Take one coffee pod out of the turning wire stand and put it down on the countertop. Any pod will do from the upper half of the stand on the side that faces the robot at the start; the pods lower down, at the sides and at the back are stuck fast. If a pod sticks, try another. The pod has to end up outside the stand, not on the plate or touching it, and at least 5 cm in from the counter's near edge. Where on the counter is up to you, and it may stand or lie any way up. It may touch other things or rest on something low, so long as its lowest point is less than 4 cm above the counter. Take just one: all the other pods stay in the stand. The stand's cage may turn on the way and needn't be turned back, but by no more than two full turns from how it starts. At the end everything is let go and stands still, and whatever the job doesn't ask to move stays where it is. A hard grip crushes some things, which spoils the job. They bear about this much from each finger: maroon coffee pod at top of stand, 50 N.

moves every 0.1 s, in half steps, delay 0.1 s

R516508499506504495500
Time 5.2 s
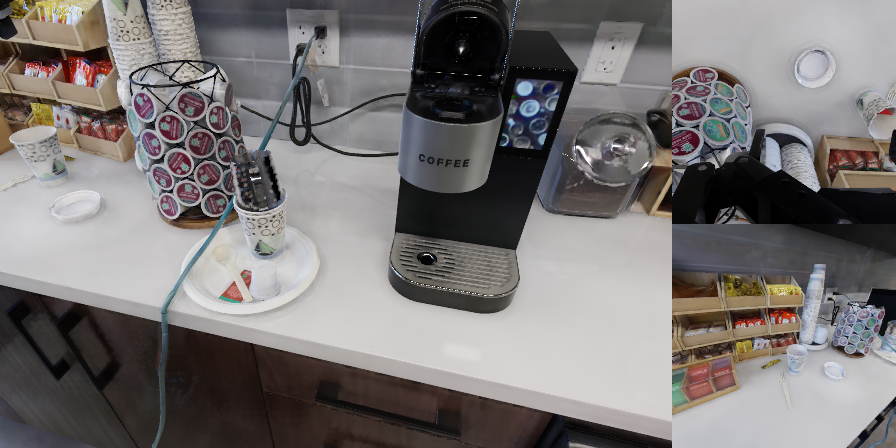C536 R380532393492597525403486522089e353453262

R533516497513508488500
R558528495525514480491
R580536486532520473491
R564526478526518478493
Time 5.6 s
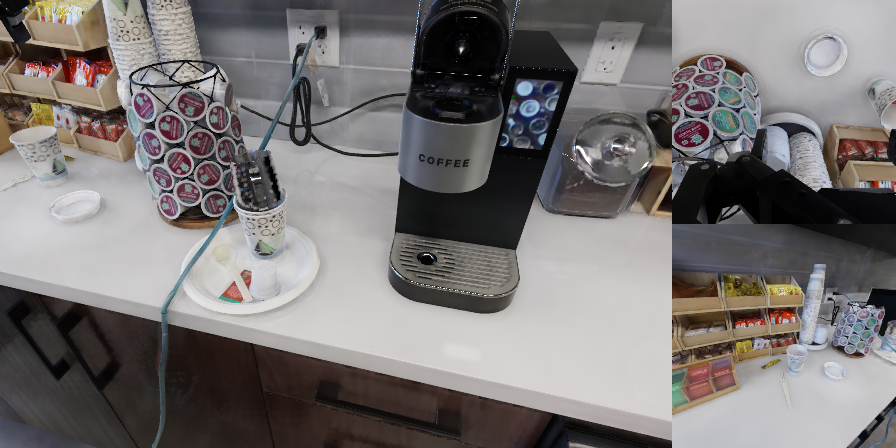C536 R385535395498595532403489524083e353453261

R566528474528518477494
R570526478531518477494
R560522482526516478500
R566532485529516478493
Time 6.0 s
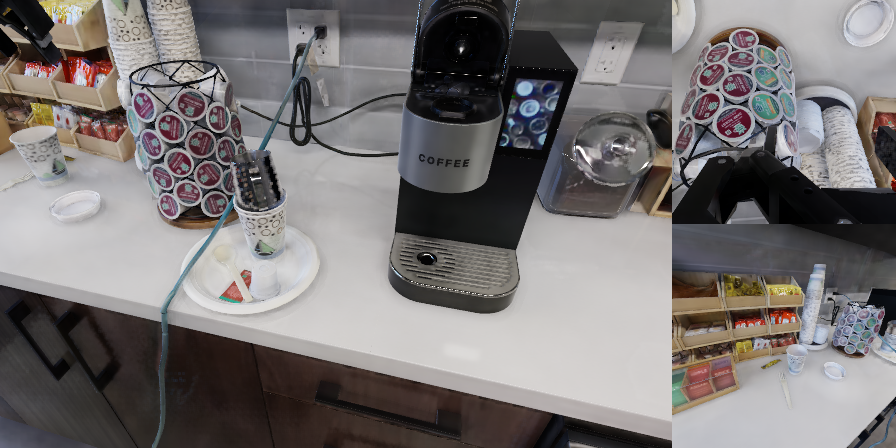C536 R395540395510589544405495531073e351454258

R571534491532516479493
R562530494528514480495
R565542502529512481500
R569546515532512481500
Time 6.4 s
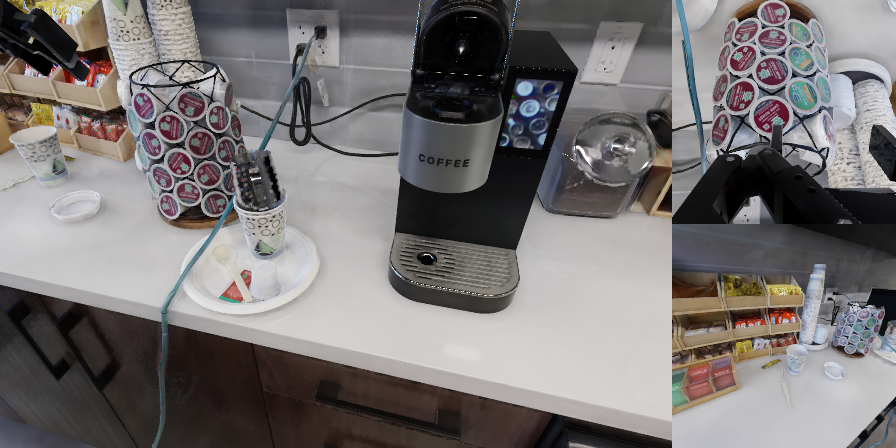C536 R405545394523579557407500537066e350454261

R566546521529510484500
R563556532526506487500
R557554540526504490500
R549550544523502492500
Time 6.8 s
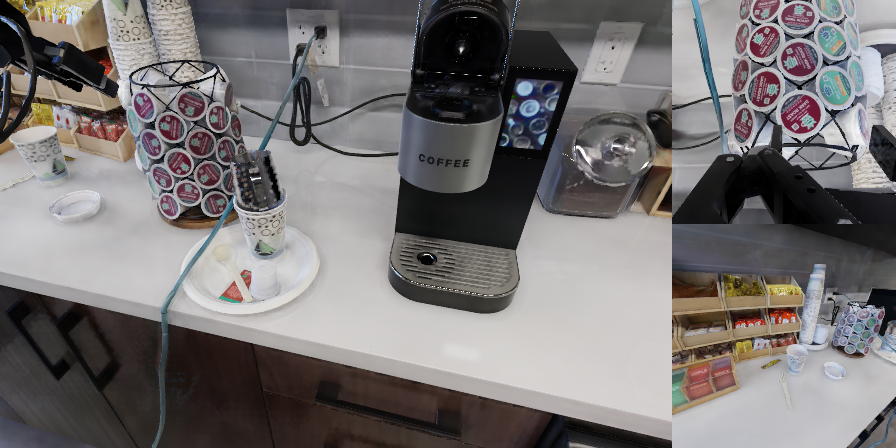C536 R413551396530568566409501541066e354452271

R535546547514502495500
R525536548509500497500
R520524547
R518514543
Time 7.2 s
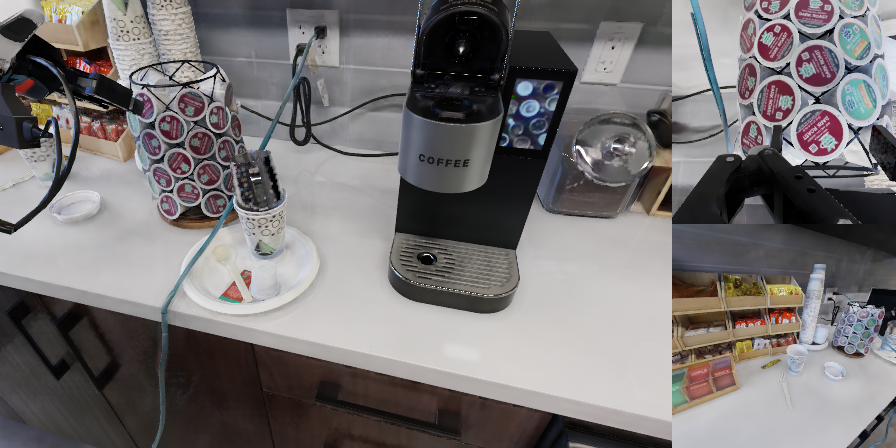C536 R417558400533563571409501542066e362453285

R516506532
R515504527
R512504524
R512504524
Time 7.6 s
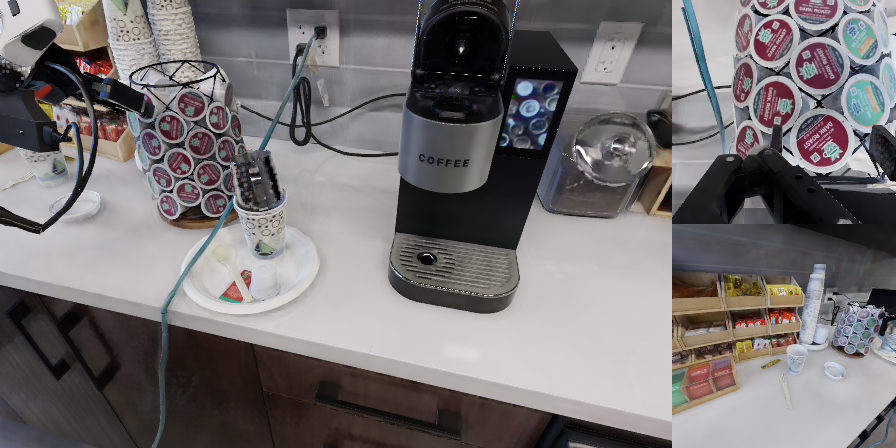C536 R419561404533563571409500541066e364454291

R512504522
R512504522
R511504520
R508500517
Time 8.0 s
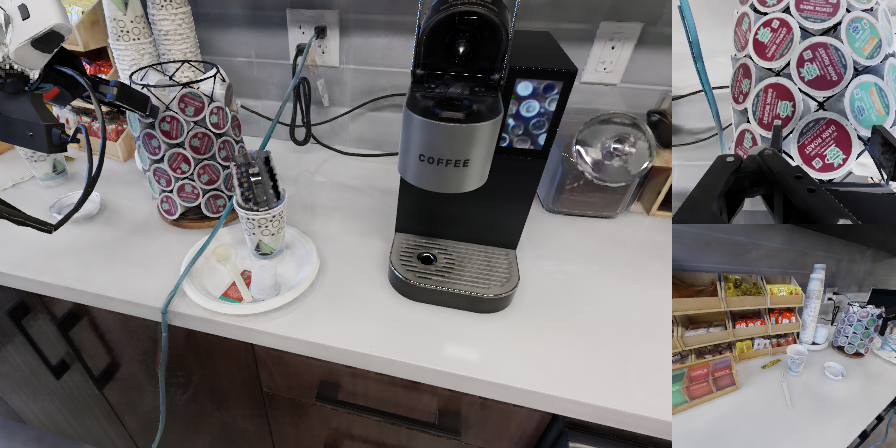C536 R420562406533563571409500541066e365454294

R508498514
R505496512
R505494512
R505494509
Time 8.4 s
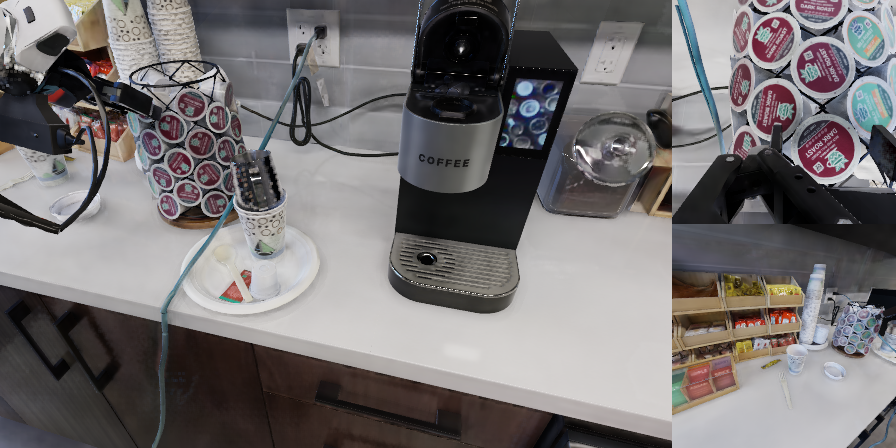C536 R420563406533563571409500541066e366455295

R505494509
R504496507
R503498506
hold
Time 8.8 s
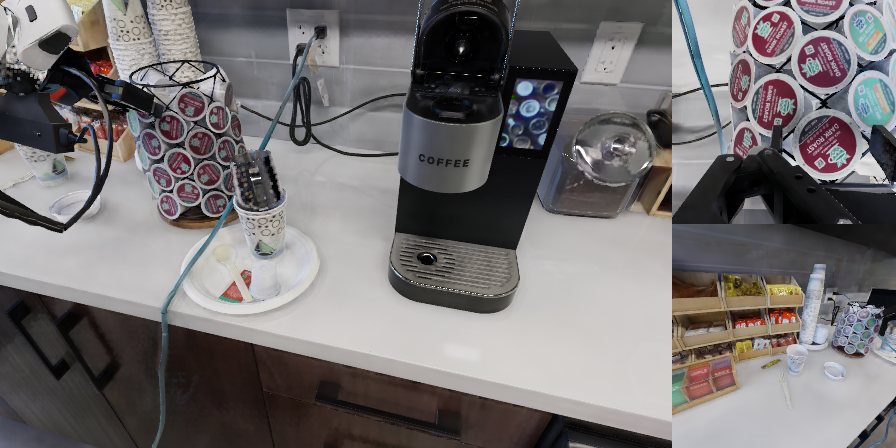C536 R420562407533562572409500541066e366455296

hold
hold
hold
hold
R501500499500500500460
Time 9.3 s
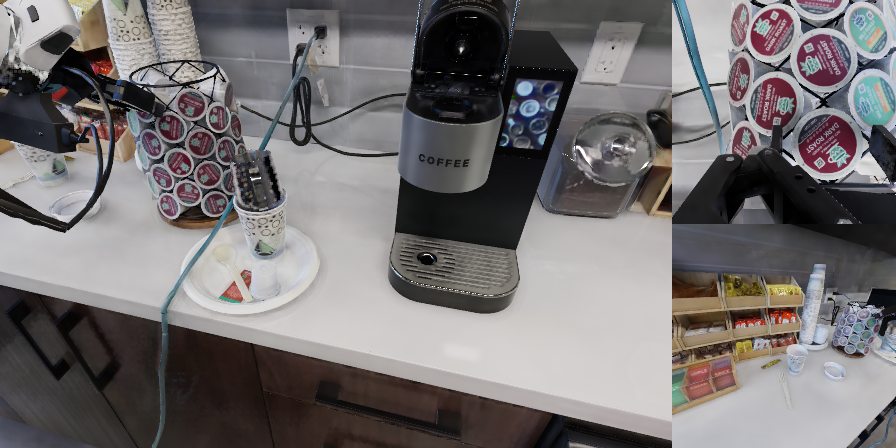C536 R421562408533561572409500541066e366455296

R500500497500500500460
R500500497500500500460
R499500499500500500460
R499500499500500500460
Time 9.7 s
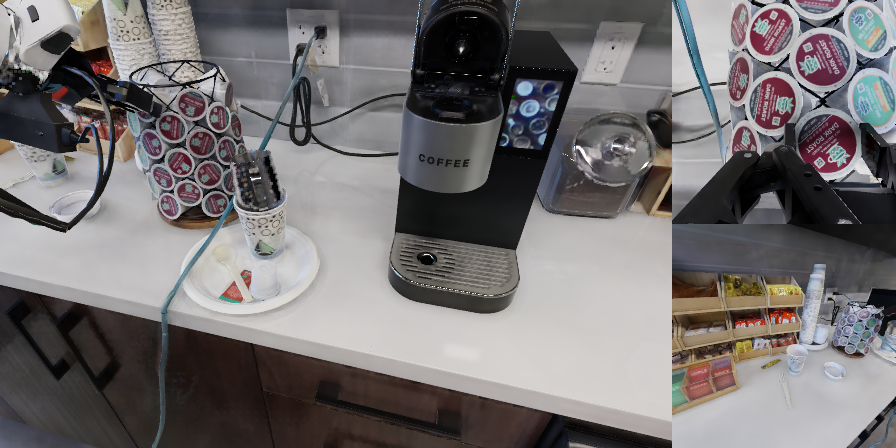C536 R421562408533561572409500541050e366455296

R499500499500500500460
R499500499500500500460
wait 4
R496500493
R495498486
R493498484
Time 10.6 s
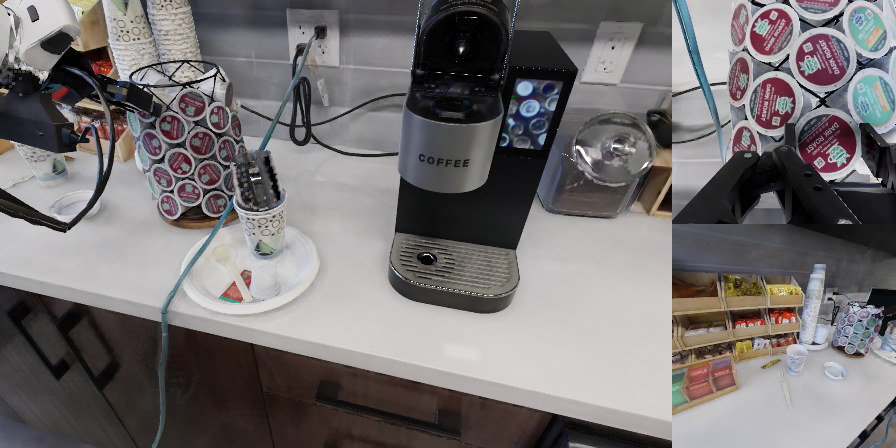C536 R421562408533561572409500541050e366455296

R492498480
R491496476
R490494471
R491496473
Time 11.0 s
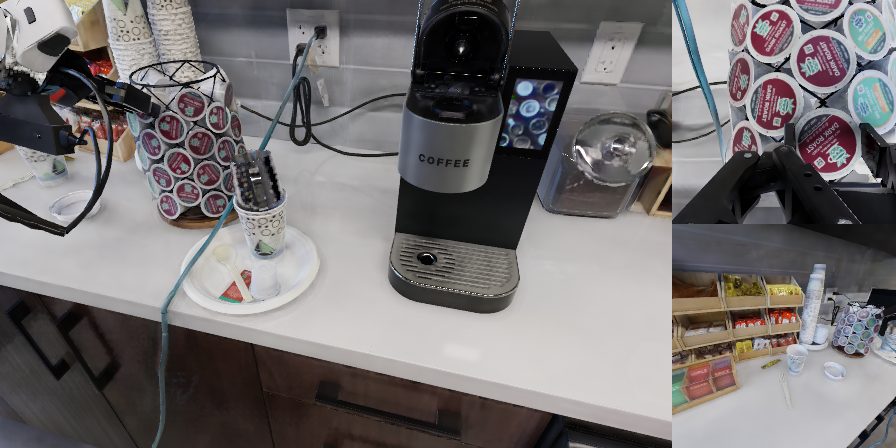C536 R420562407533561572409500541050e366455296

R492496477
R495496480
R498496483
R498496486
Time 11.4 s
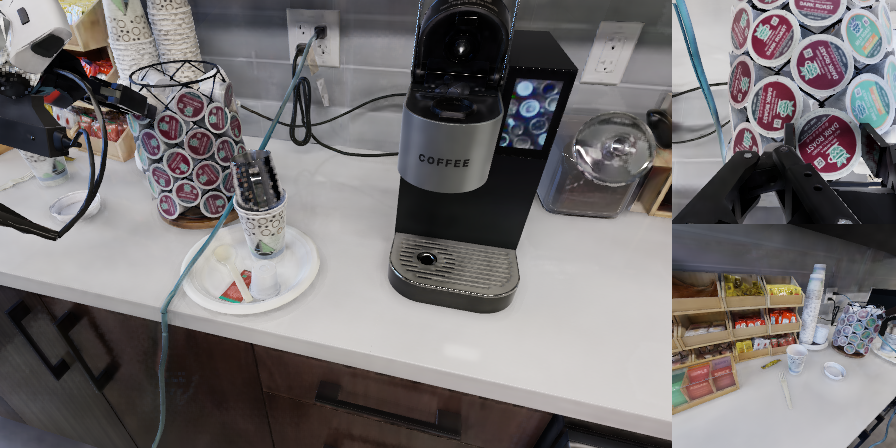C536 R419562406532561572409499541050e366455295

R498496486
R499496487
R502496490
R503496494
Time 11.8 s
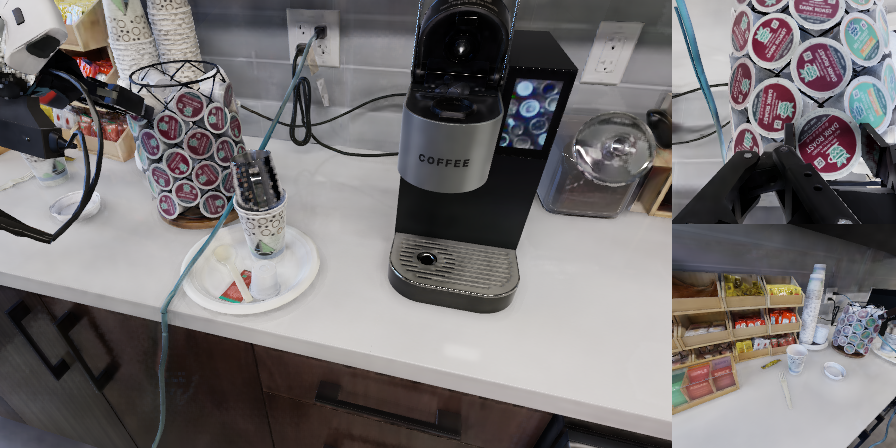C536 R419562404532561572409499541050e366454294

R506498497
R506500500
R506502500
R504502502
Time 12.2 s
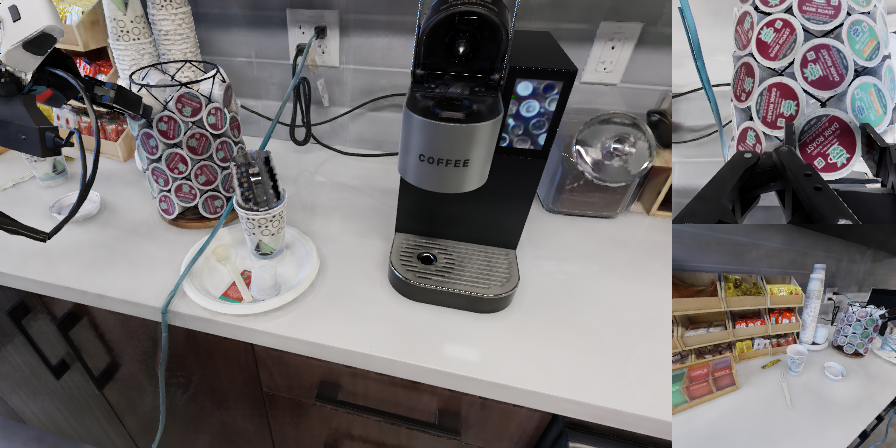C536 R419561404532561572409500541050e365454292

R503502503
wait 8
R496498490
R491494478
R482488457493500504490
R473480435487500507490
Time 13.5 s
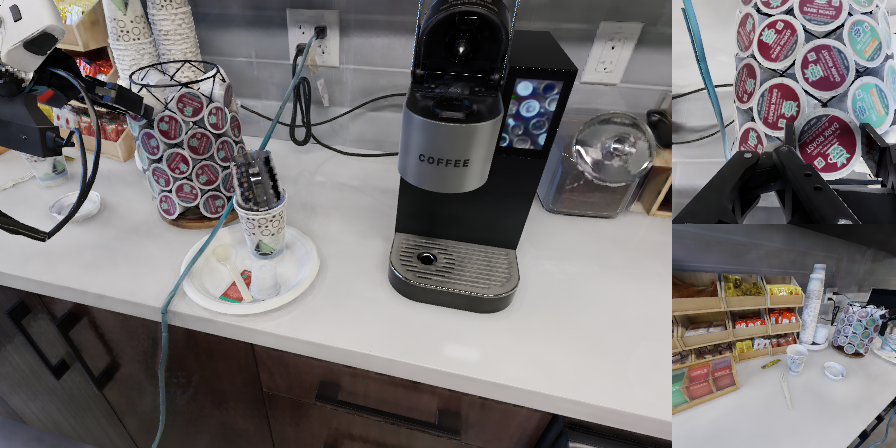C536 R419561403533562572409500541050e365454291

R466472422476500512490
R461462414465498516490
R439474434467492514490
R418490459474486510490
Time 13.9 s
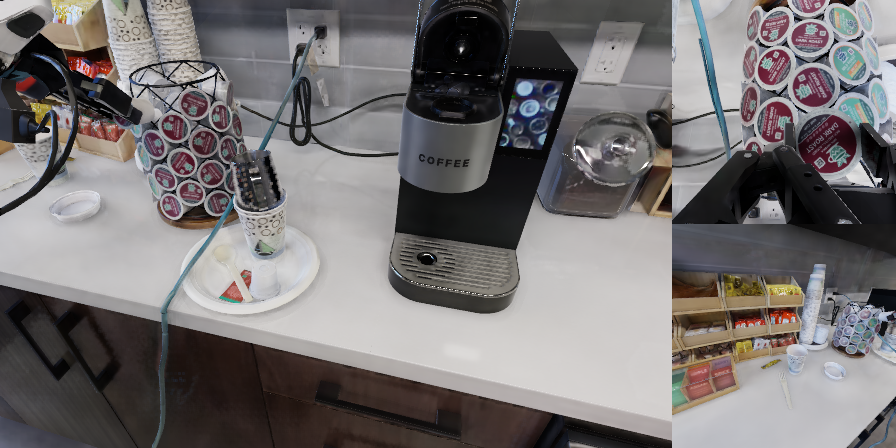C536 R416560396529573562409500541050e360452279

R419506477483486508490
R414534490480486508490
R414548498474486510490
R418548503474486510490
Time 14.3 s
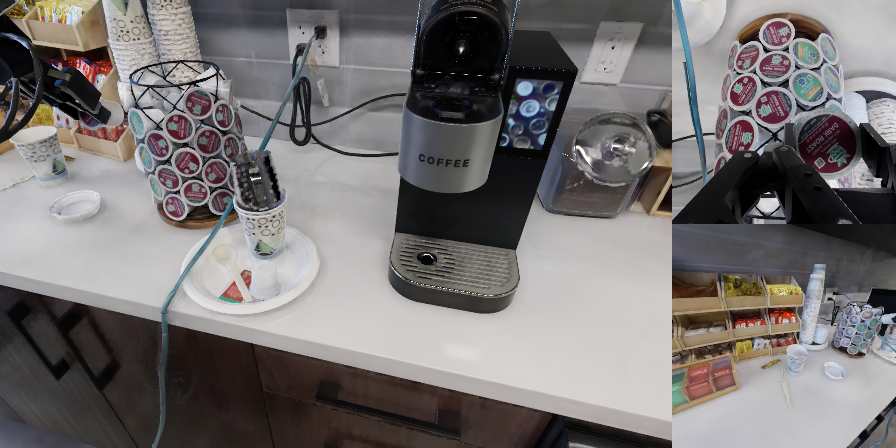C536 R405560393521581554406502535050e356452269

R422550510470488512490
R426556514467488512490
R441550516471492510490
R445562521468494510490
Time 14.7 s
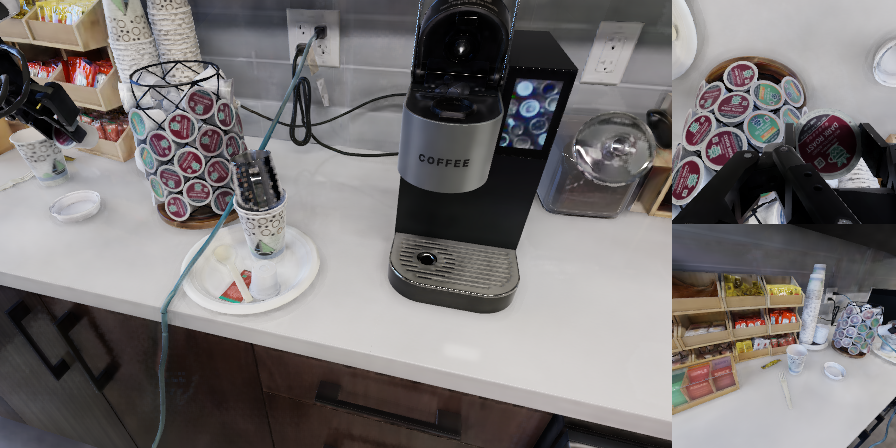C536 R394567392514590542404502527050e356452272

R447572519463496513490
R460560518471500510490
R460566521467500512490
R461576520461502511490
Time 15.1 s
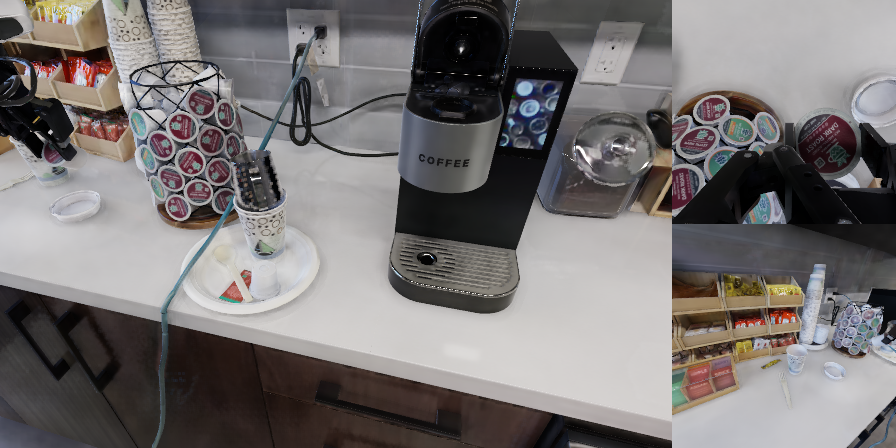C536 R387576392508596527403502522050e357452280

R461586517454504512490
R464594520451506512490
R471600522451508512490
R478602523451508512490
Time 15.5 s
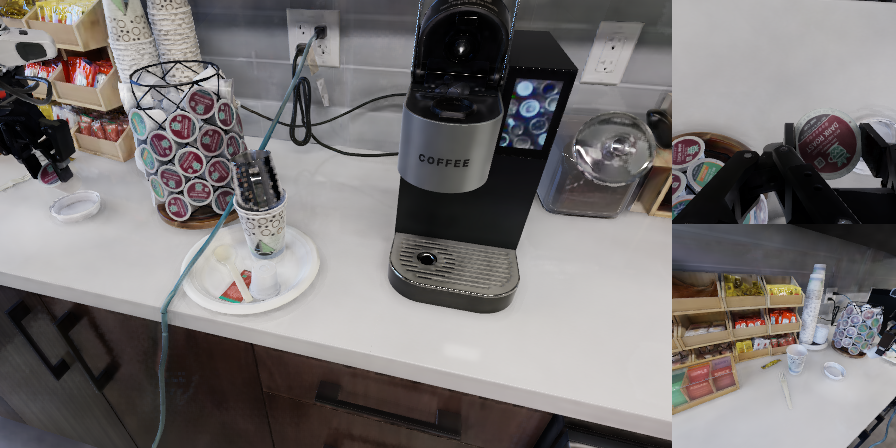C536 R381586392502600505402501521050e360454293

R486578524464508509490
R492572521466510507490
R494564517467510506490
R494558514470512506490
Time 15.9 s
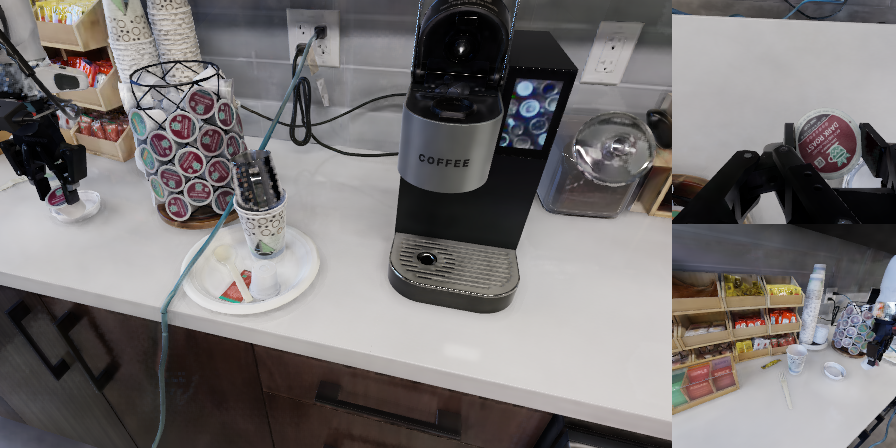C536 R379597393496599485403500522050e363459310

R497544514479510503490
R499540514480510502490
R500536511483510502490
R500532508483510502490
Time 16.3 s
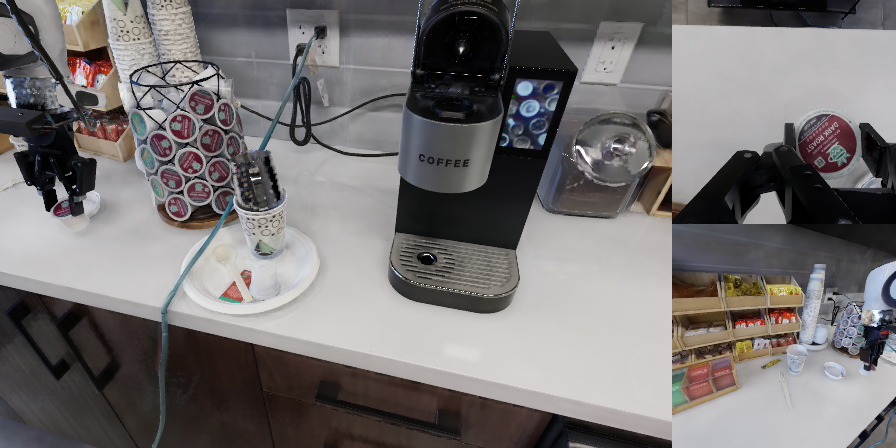C536 R378603393492596474403499524050e365464319

R503528509487508501490
R504526507490508498490
R505526506494508497490
R506526503496506496490
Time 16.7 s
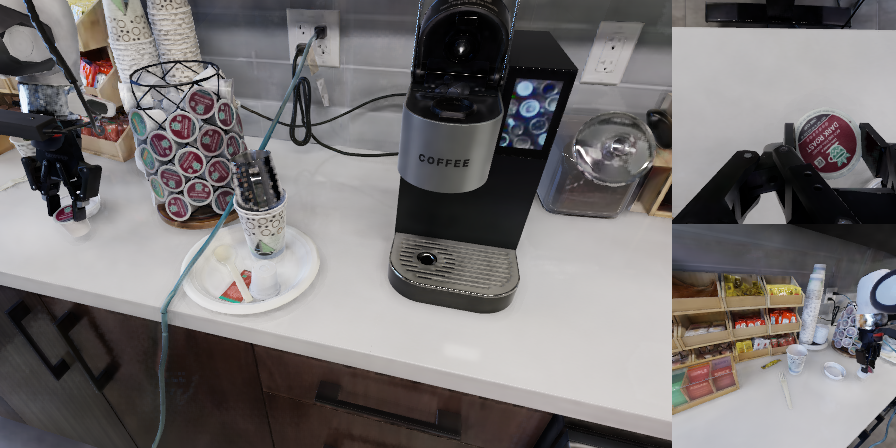C536 R377606394490594469403498525050e366468323

R506522503497506497490
R506520503497506497490
R507518504499506496490
R507514504499506496490
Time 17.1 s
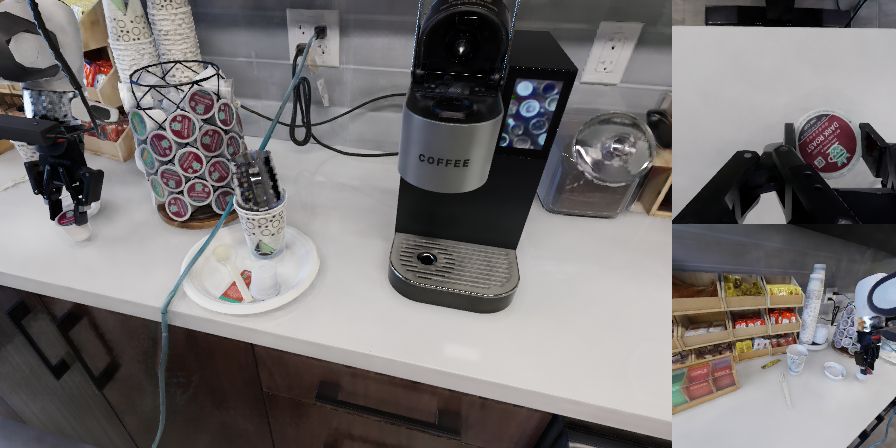C536 R377608394490594467403498526050e366469325

R507512504499506496490
R507510504499506496490
R507510504499506496490
R507510504499506496490
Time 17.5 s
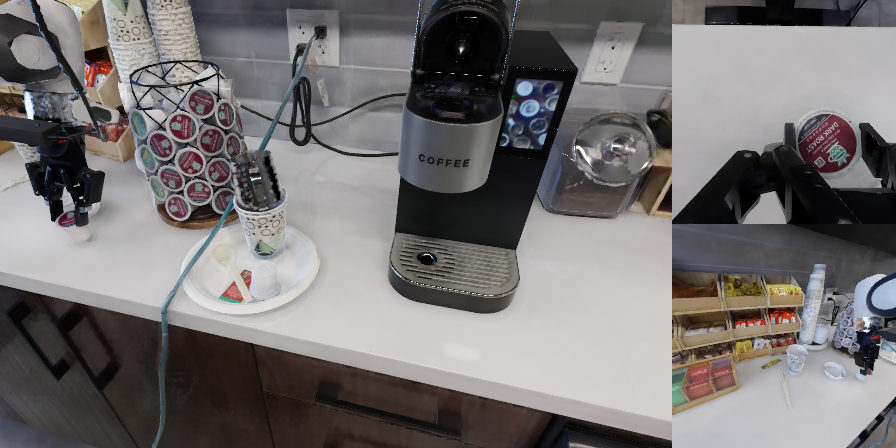C536 R377609394490594467403498526050e366469326

R506510503499506496490
R507508502
R506504500
R504502502
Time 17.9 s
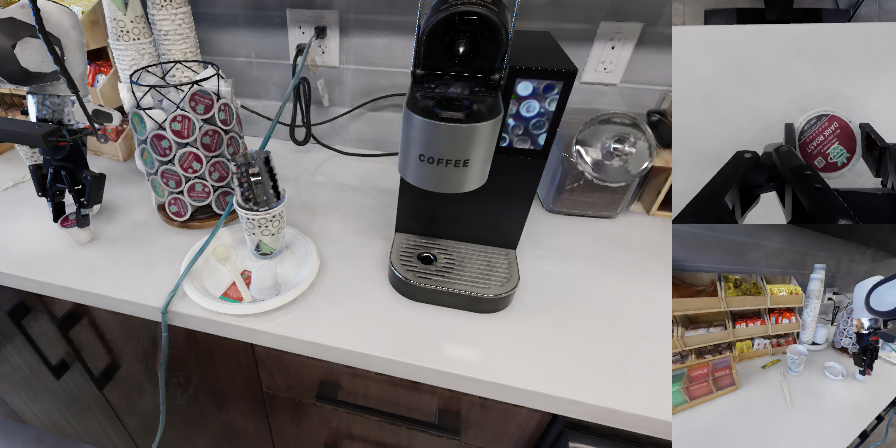C536 R378610394489594467404499528050e366470327

hold
hold
hold
hold
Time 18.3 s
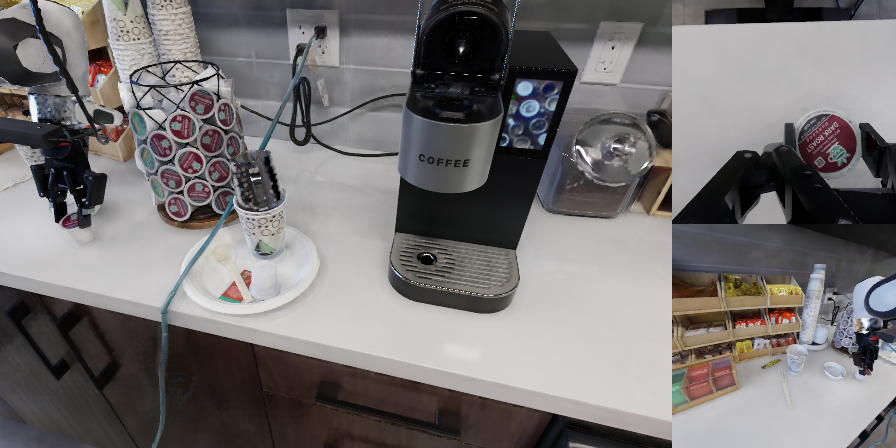C536 R378610394490594467404500529050e366470327

hold
hold
R503500500501500499522
R501500499503500500522
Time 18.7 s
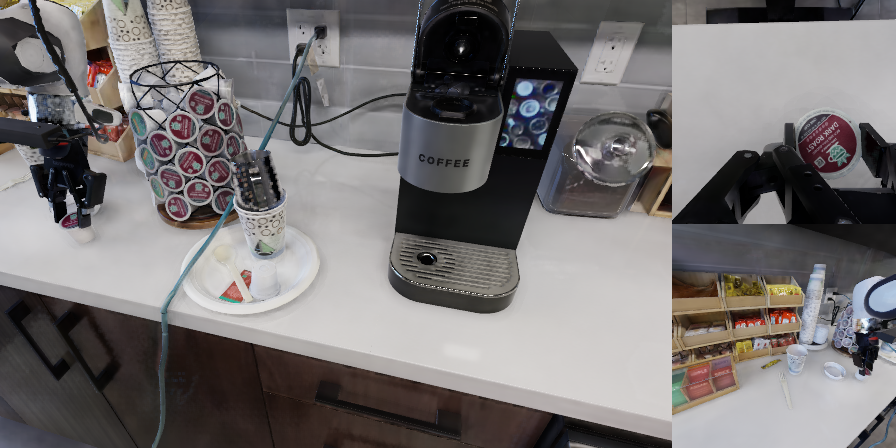C536 R378610394490594467404500528050e366470327

R501500499503500500522
R500498497500500500514
R500498494500500500506
R499498493
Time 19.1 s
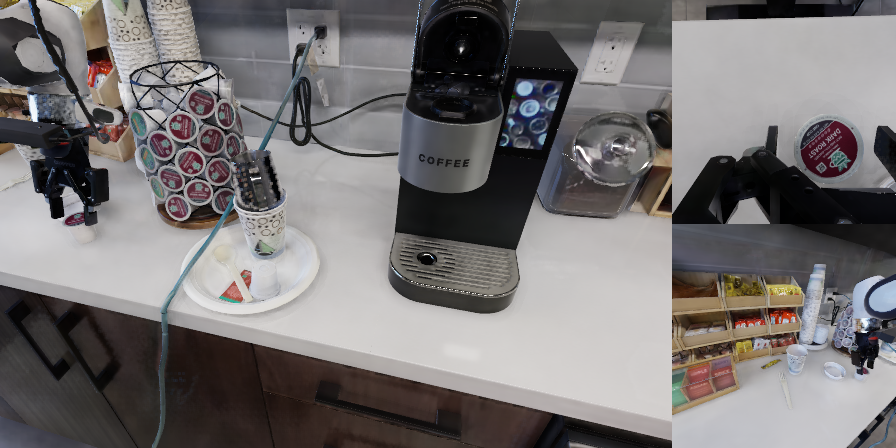C536 R378610395491594467404500529072e366470327

R499498493
R499498496
hold
hold
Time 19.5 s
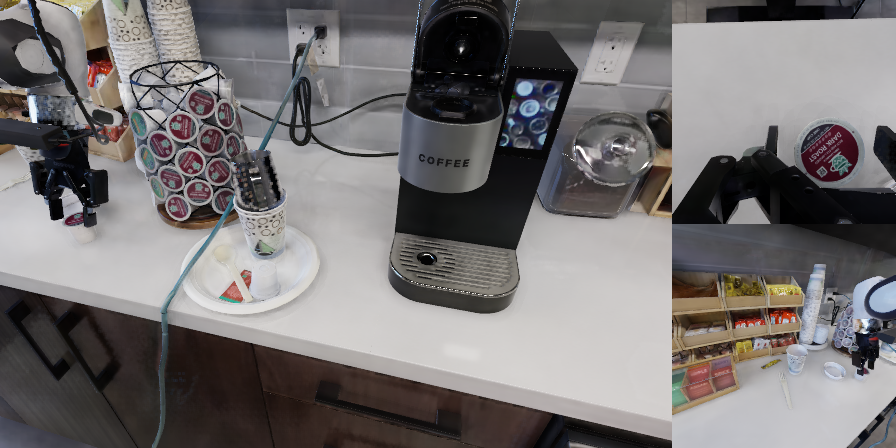C536 R378611394491594467404500529072e366470326

R500496500
hold
R499478499503500500500
R500462500507500499500
R499426496517500495500
R498394489526500492500
R494372479533500491500
